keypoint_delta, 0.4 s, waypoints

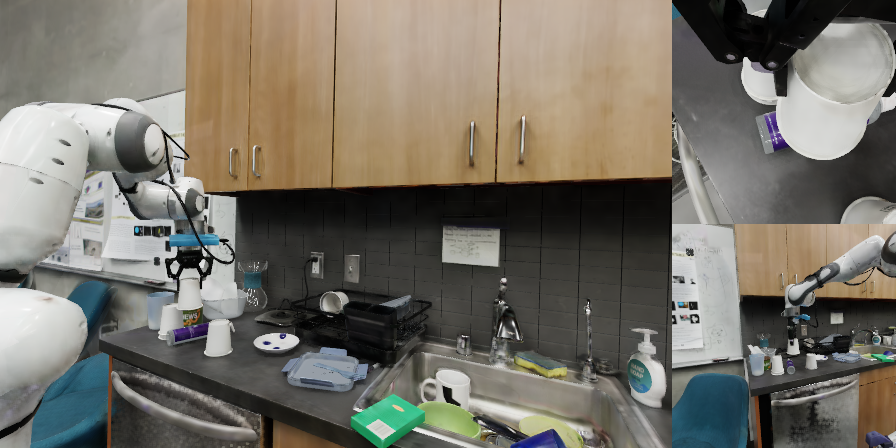R -459 221 1030, 1 100 2, 89 -2 45, 61. Camera 400, 0 1 100, 100 -2 0

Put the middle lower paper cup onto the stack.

R413498565495498493504501496
